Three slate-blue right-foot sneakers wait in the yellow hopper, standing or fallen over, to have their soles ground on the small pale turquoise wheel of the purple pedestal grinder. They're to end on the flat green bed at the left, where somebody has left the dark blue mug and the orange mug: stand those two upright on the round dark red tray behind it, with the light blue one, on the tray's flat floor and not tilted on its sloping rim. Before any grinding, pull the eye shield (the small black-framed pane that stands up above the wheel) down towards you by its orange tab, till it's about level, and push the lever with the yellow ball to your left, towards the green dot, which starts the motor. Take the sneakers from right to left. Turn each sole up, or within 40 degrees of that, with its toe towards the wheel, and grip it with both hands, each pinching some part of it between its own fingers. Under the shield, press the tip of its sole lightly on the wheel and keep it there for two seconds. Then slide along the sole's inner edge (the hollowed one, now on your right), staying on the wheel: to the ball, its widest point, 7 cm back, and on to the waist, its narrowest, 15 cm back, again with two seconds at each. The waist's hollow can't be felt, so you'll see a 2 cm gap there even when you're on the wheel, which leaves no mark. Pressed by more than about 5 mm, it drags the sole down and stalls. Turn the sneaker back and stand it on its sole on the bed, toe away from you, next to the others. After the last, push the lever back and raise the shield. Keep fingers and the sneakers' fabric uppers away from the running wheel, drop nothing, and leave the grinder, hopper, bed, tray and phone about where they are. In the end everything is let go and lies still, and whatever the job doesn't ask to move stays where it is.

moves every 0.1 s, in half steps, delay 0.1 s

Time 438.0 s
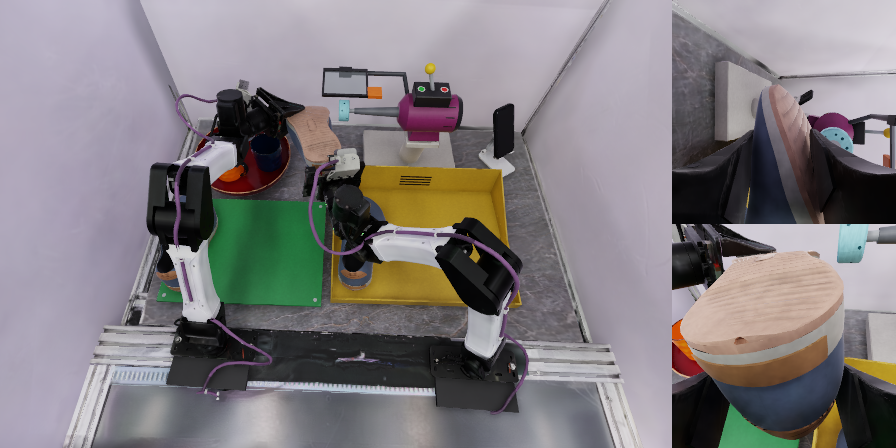C560 R495673397475496597596513525080 L478673439564517575525403501047

R498494501
R498494501
R498494501
R498494501
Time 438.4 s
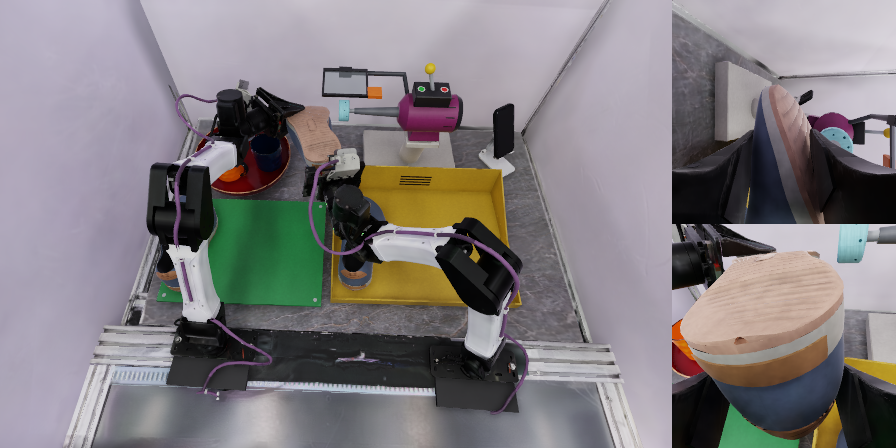C560 R495673397475496597596513525080 L478673439564517575525403501047

R498494501
R498494501
R497496499
R498496501
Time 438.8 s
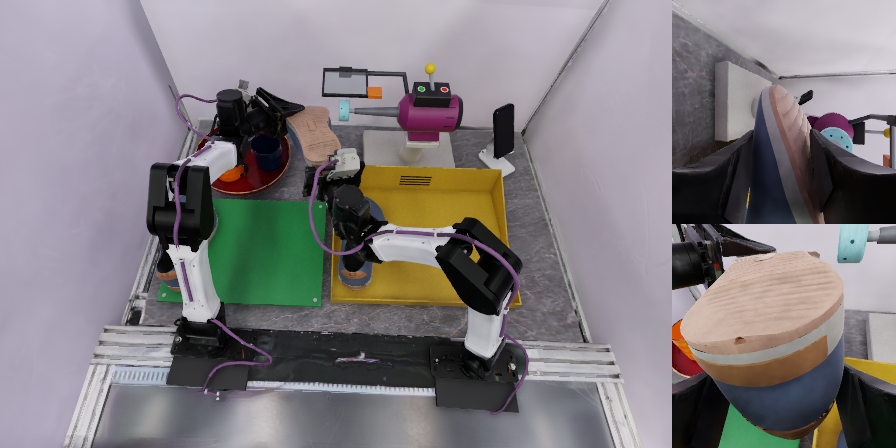C560 R495673397475496597596513525080 L478673439564517575525403501047

R498496501
R498496501
R498496501
R498496501
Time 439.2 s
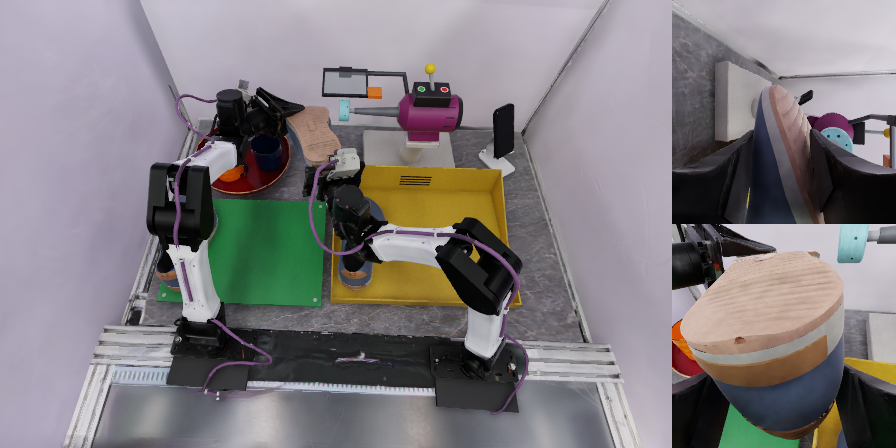C560 R495673397475496597596513525080 L478673439564517575525403501047

R498494501
R500496500
R498496501
R500496500
R500496500
R498496501
R498496501
R500496500
R500496500
R500496500
R500496500
R500496500
R500496500
R500496500
R500496500
R500496500
R500496500
R500496500
R500496500
hold
R500496500
R500496500
hold
hold
hold
R500496500
R500496500
hold
hold
R500496500
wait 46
R494498482 L494498482
R489498465 L489498465
R485498446 L485498446
R487498438 L485494439
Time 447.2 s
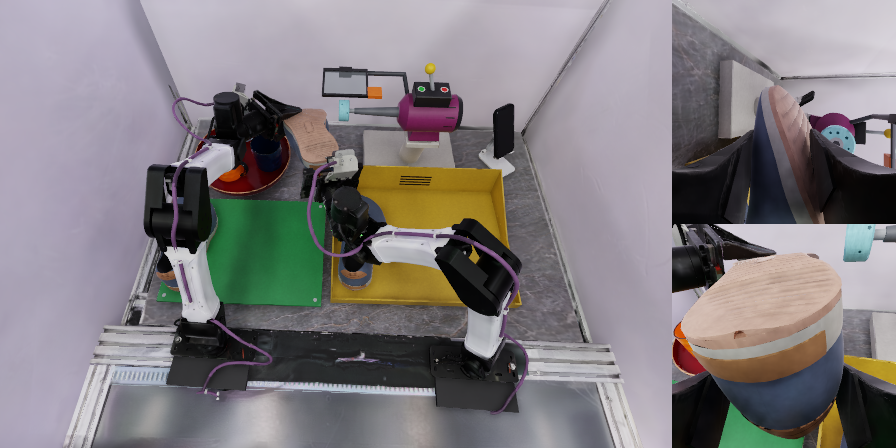C560 R493673395474496597596514526080 L475674436562519576525403504047

R494502434 L494492439
R496506435 L500494437505506501490
R496510435 L500498437505506501490
R495510436 L499498436505508501490
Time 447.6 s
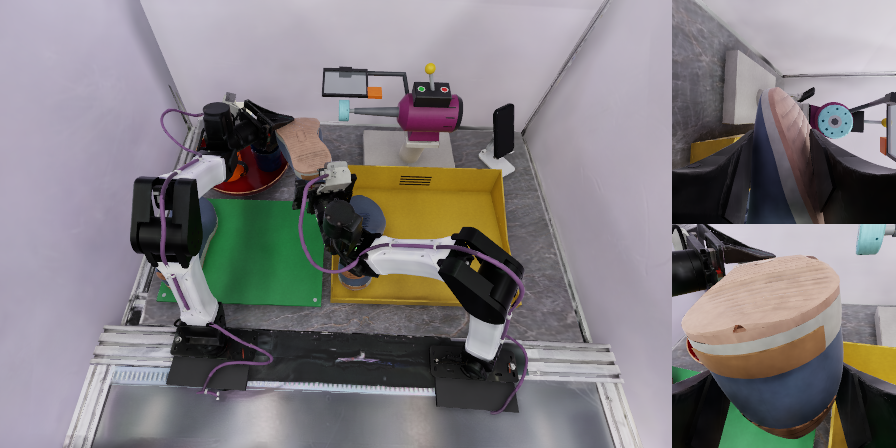C560 R489671386475496597596514526080 L471673428560519577525403505047

R500510453 L503494454504508500515
R506510471 L509492472504508500515
R511512487 L519494482502512496519
R521540499496506486490 L526496478495514487506
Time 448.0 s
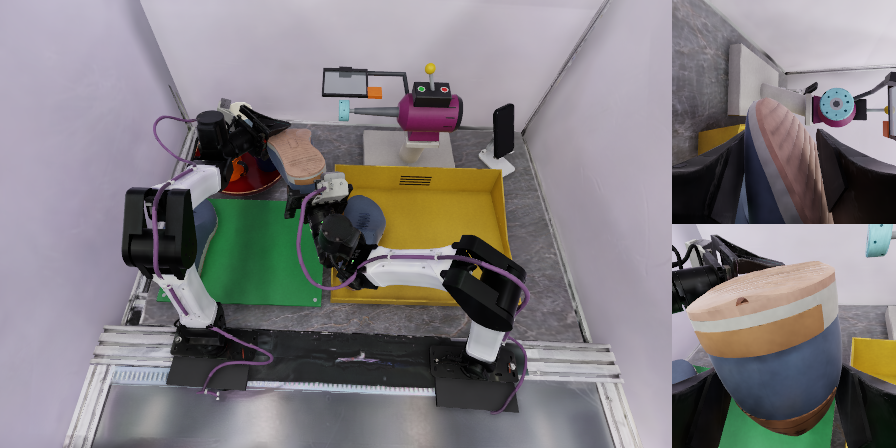C560 R486665378474490596594520528080 L469673422560518578528404502061

R517566506492506479490 L530498473492518482506
R516576507490506476460 L536500467488522477500
R516574507490504476460 L540500462486526473507
R514576508489504474460 L544500460483528471505
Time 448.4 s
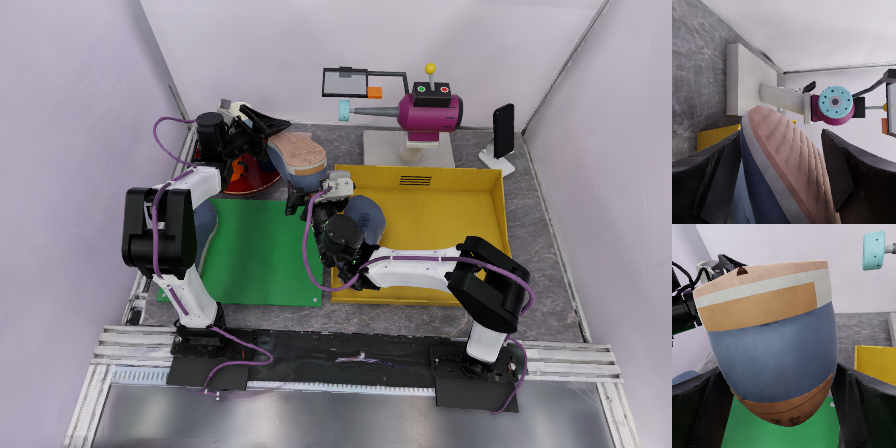C560 R487662378474487596593524528077 L469673421561517577526403500069

R512570509489504474490 L547498461482530469508
R511562510490506476490 L543492463483528468505
R509556511491506477490 L539484468486524473500
R509552511491506480490 L537482469486522473505
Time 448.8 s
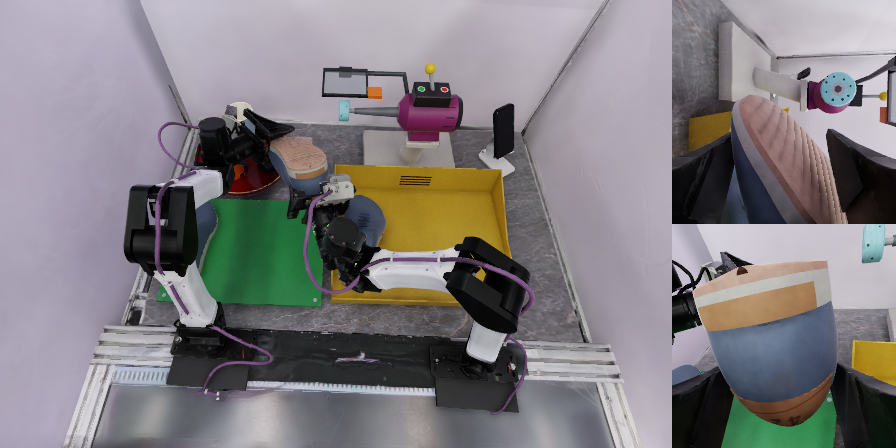C560 R487665377474488596593522528077 L472675419567516572520402503078

R508546509492506482490 L539478468488524472505
R509538507493504483490 L537474469489524474500
R509526504496504489490 L538474466490524471500
R509518504496504493490 L537472464490526471500
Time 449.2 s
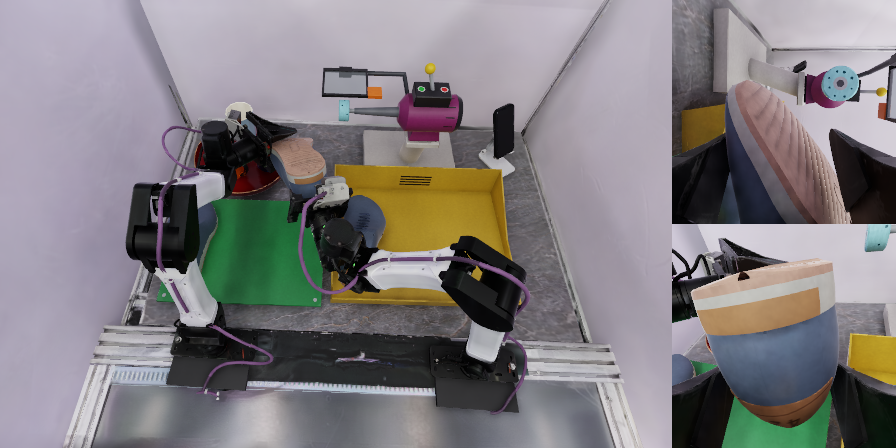C560 R487669378473492596594517528076 L474677417570515570516401505083

R509510504498504497490 L537468464490524471500
R508506505 L533468469490522476500
R508500505 L528466472492520479500
R508498505 L525468476493518481500
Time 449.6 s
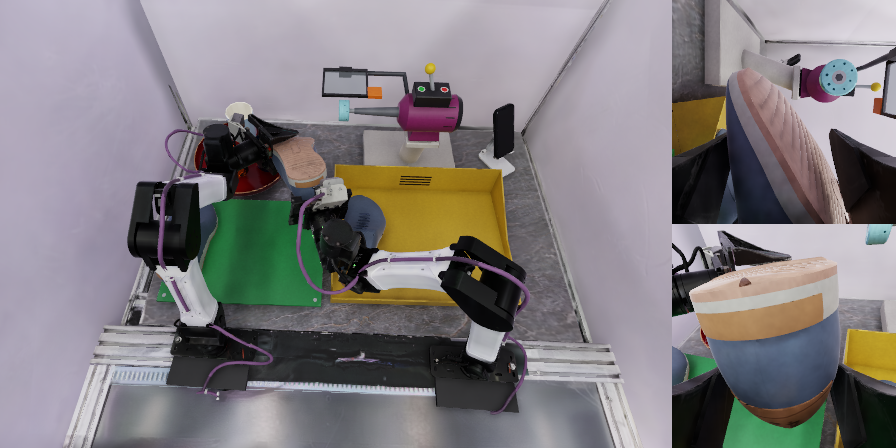C560 R487671377473494596595514528075 L476677416573512567511401506083

R506498503 L525470476493518481500
R506498503 L523470477492518482500
R505498504 L522474478493516483500
R504496502 L515480482493512488460
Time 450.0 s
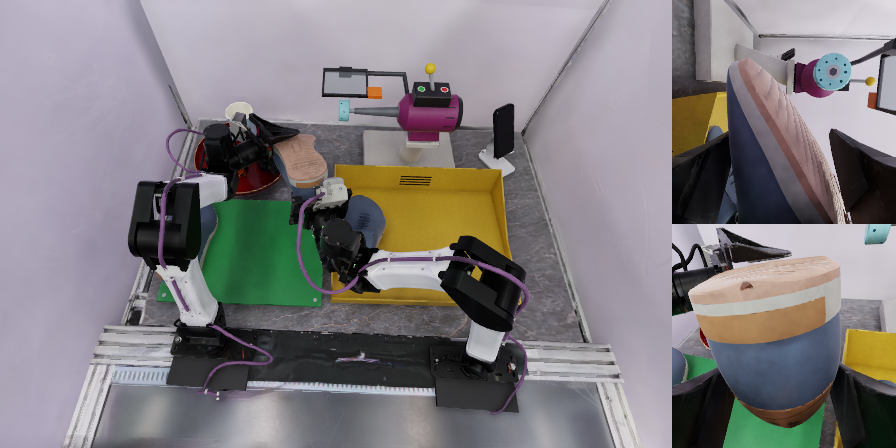C560 R487672378473494596595514528074 L477675414576510565508400506083

R504496502 L508484490492508491460
L503490494494504494460
L503490494494504494460
L503490494494504494460
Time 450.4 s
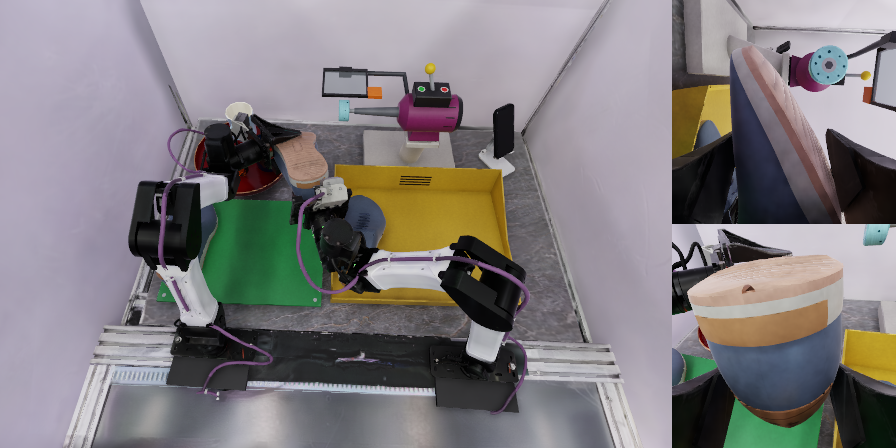C560 R488671378473494596595513527074 L478674414577508563505400507077

L503490494495504496490
L503492494497504495490
L503492494498504497490
L503492494
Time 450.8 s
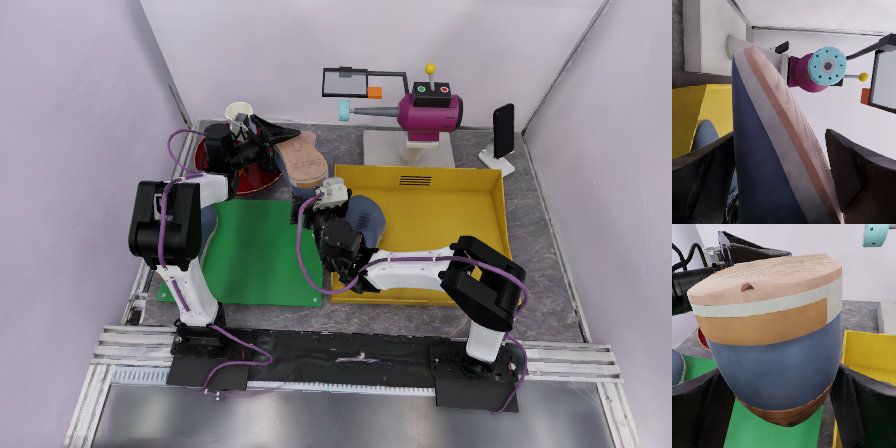C560 R488671378473494596595513527073 L478674414577508563504400508076

L503492494
L503492494
L503494494
L503494494
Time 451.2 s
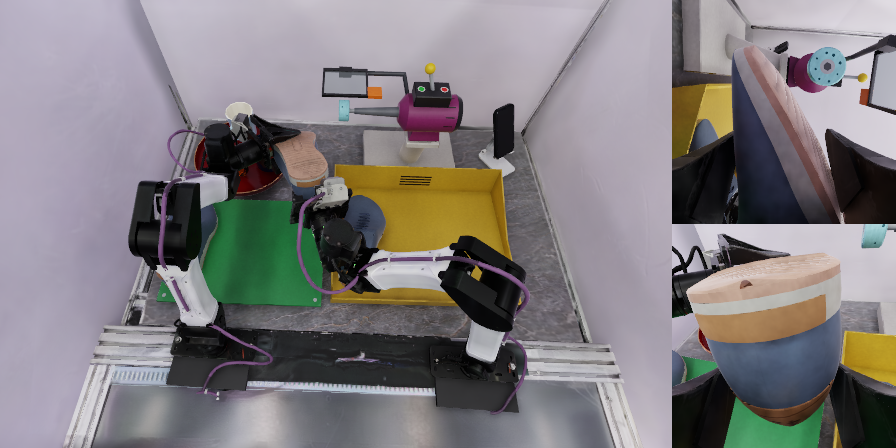C560 R488671378474493596595514527073 L478674414577508563504400509076

L504494495
L504494495
L504494495
L504494495
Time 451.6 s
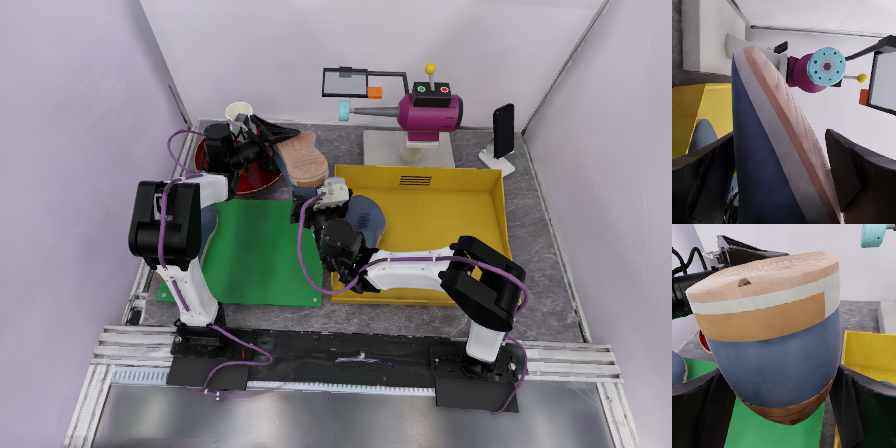C560 R488671378474493596595515527073 L478674414577508563503400509076

L504494495
L504494495
L502494496
L502494496
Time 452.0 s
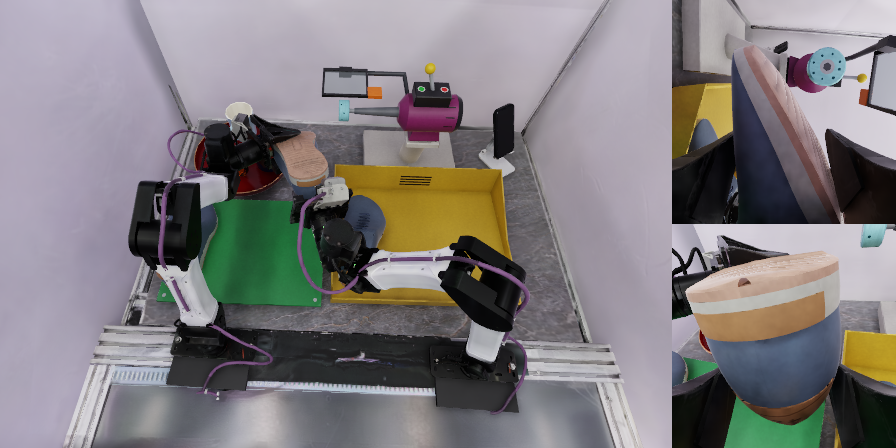C560 R488671378474493596595515527073 L478674414577508563503400509076

L504494495
L504494495
L502494496
L502496496
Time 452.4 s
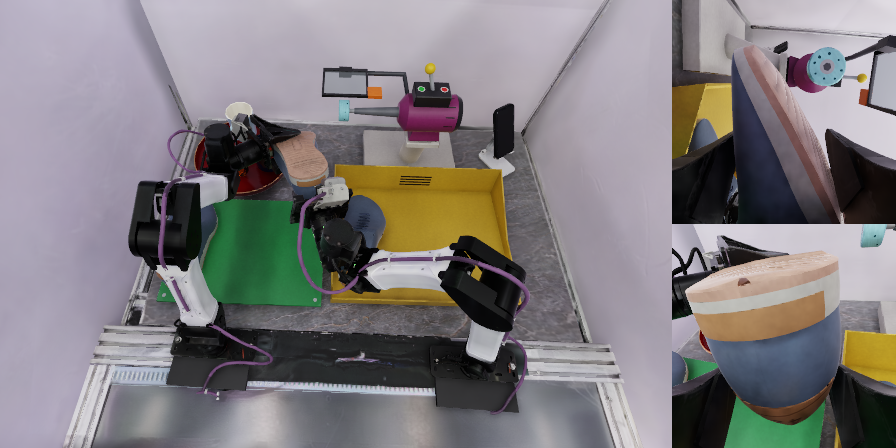C560 R488671378474493596595515527072 L478674414577508563503400509076

L504494495
L504494495
L504494495
L504494495
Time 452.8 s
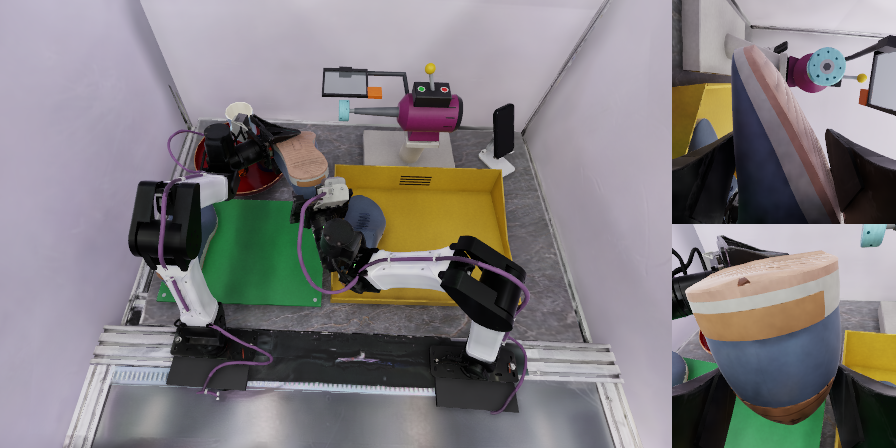C560 R488671378474493596595515527072 L478674414577508563503400509076

L504494495
L504494495
L502496496
L502494496
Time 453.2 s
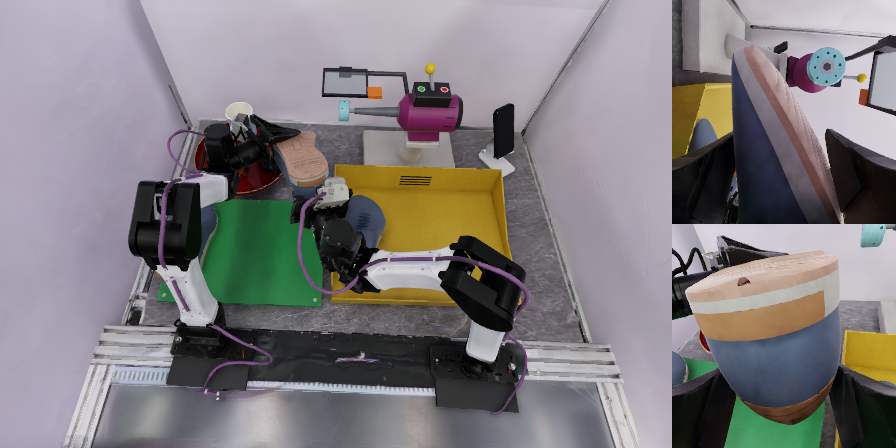C560 R488671378474493596595515527072 L478674414577508563503400509076

L504496495
L504494495
L502494496
L504494495
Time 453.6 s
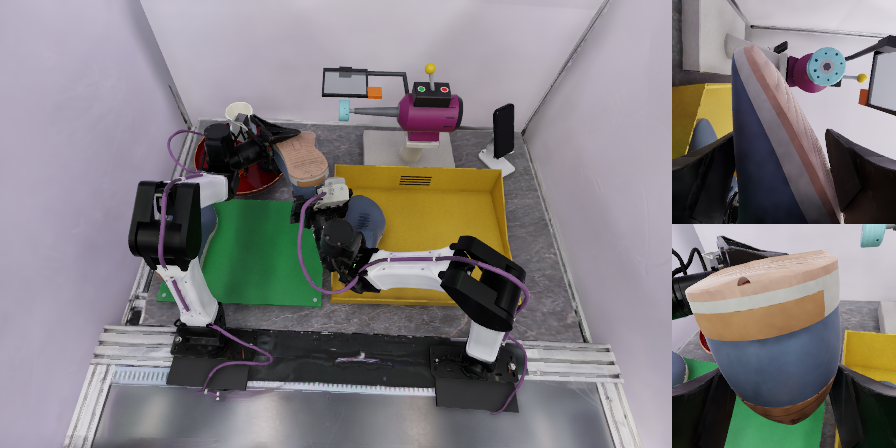C560 R488671378474493596595515527072 L478674414577508563503400509076

L504494495
L502496496
L504496495
L504496495
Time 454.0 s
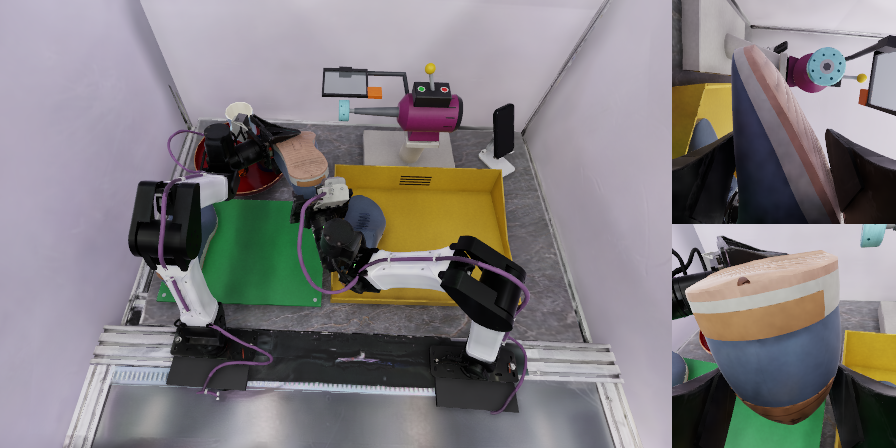C560 R488671378474493596595515527072 L478674414577508563503400509076

L504496495
L502496496
L502496496
L504494495
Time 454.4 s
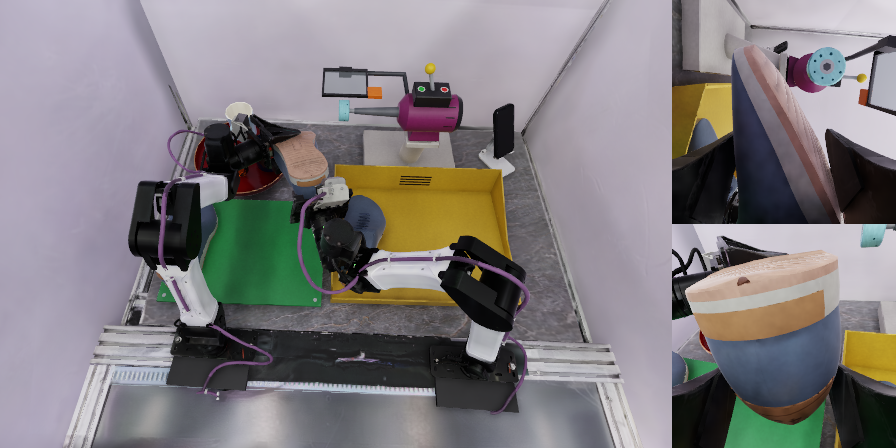C560 R488671378474493596595515527072 L478674414577508563503401510076

L504494495
L504494495
L504494495
L504496495
L504496495
L504496495
L504496495
L502496496
L502494496
L502494496
L504496495
L504496495
L504496495
L502496496
L504496495
L504496495
L502496496
L504496495
L504496495
L504496495
L504496495
L502496496
R500504500 L502496496
L504496495
L504496495
L504494495
L502496496
L502496496
L502496496
L504496495
L504496495
L502496496
L502496496
L504496495
L504496495
L502496496
L504496495
L504496495
L504496495
L504496495
L504496495
R500504500 L504496495
L502496496
L504496495
L504496495
R500504500 L504496495
L502496496
L504496495
L504496495
R499510498 L502496496
R500518496 L502496496
R500524496 L504496495
R500528493 L502496496
R499530494 L503496498
R499536494 L502496499
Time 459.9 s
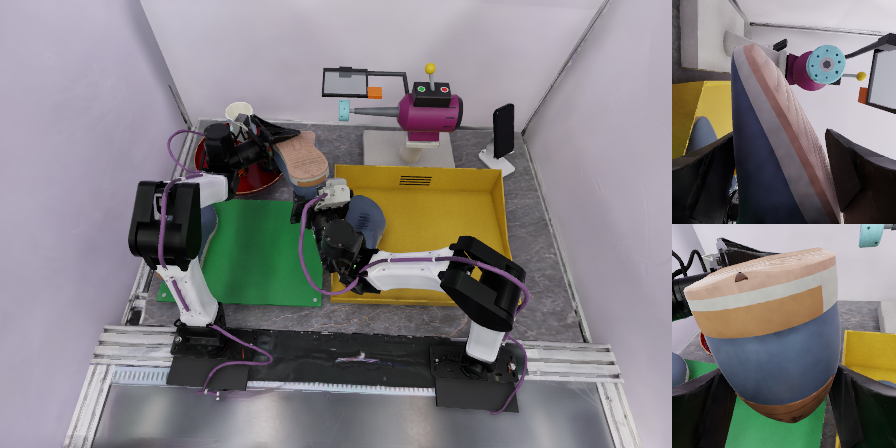C560 R488671378475492596595517526072 L478674413578508562503401510076

R499542494497500495490
R498542492498498492490
R496540493497498490490
R497540495497498488490
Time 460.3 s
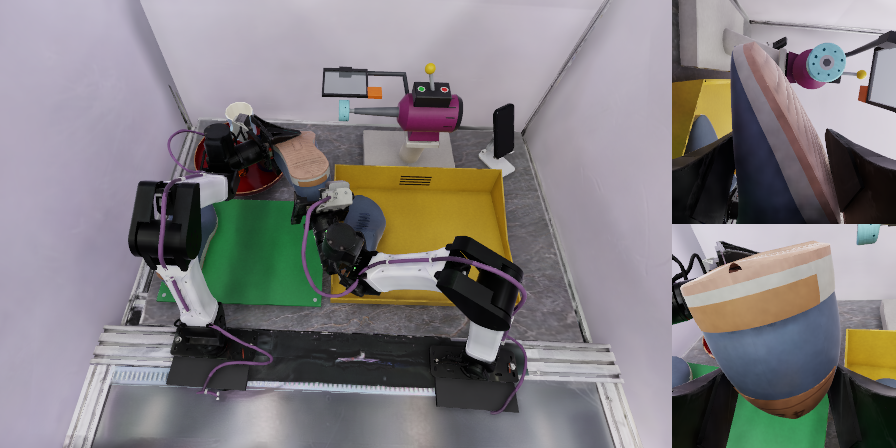C560 R488672377476491597595520526065 L479673413579508561502401510075

R496526498497498488460
R498506497501498490462 L491510512507490508490
R498496497502498492540 L484512521508486509490
R496490498504498495540 L486512520511486510490
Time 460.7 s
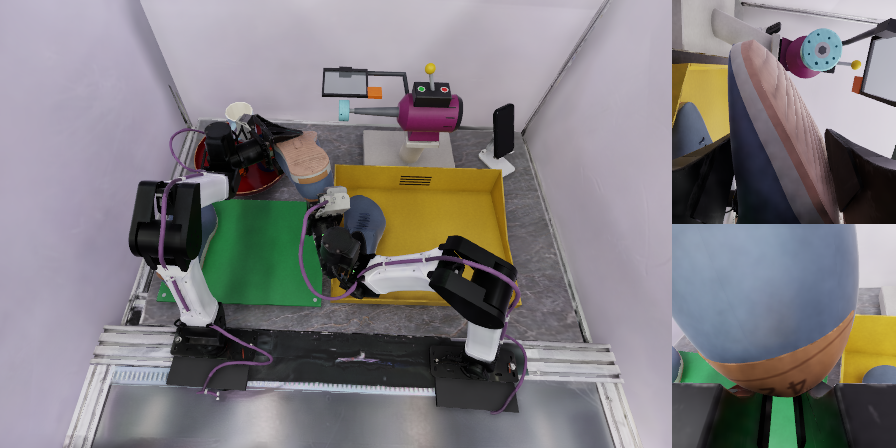C560 R489678377476496597595517525013 L481672410583507556499401513074

R496486498505496497540 L486512520509486511490
R496486498505496497520 L483512526504482507460
R494486497505496497527 L483514526504482507460
R494486497505496497521 L483516526500482504460
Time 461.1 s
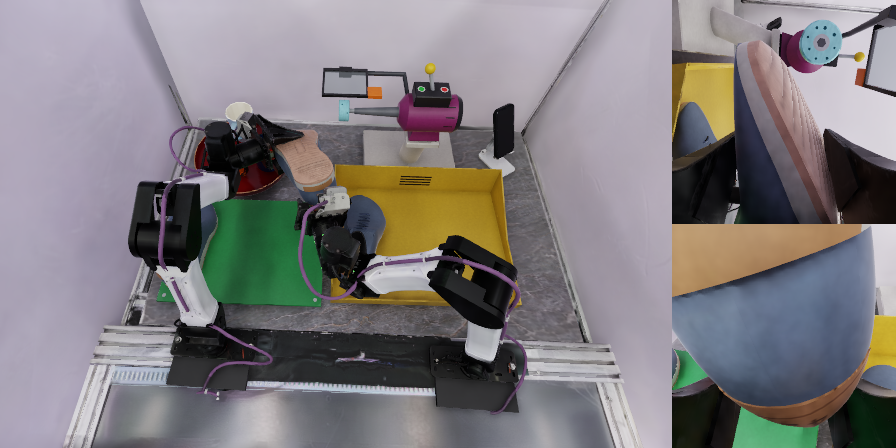C560 R489678377476495597596516525071 L481671409584506555502400508073

R496490498 L485514525494482501490
R498492497 L487512522493486500490
R498492497 L491510517492488498490
R496492498 L492510514492490498490
